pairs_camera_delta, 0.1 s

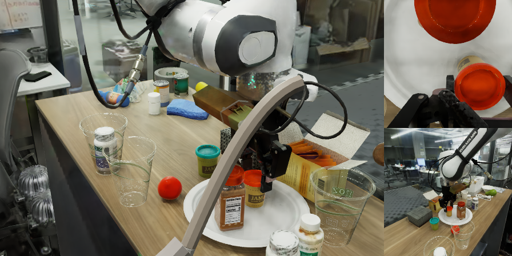R 116 94 797, 0 91 42, -50 -36 79, 51. Camera 472, 0 -91 -42

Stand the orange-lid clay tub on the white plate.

position x=+0 y=+0 z=+0 grip=-35
